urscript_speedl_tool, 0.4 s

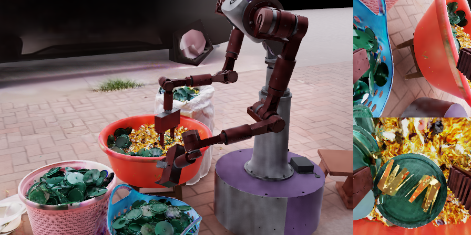R -50 834 1929, -4 100 3, 58 0 81, 76. L -68 816 1556, -46 58 67, 21 -67 71, 92. Camera 1284, 0 34 94, 100 0 0

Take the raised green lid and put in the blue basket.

speedl(in_tool([-0.039, -0.028, 0.001, 0.25, -0.50, 0.35]), a=5) # right
rq_move(100) # right
speedl(in_tool([0.004, 0.055, 0.020, -0.23, 0.08, -0.22]), a=5) # left
rq_move(1) # left
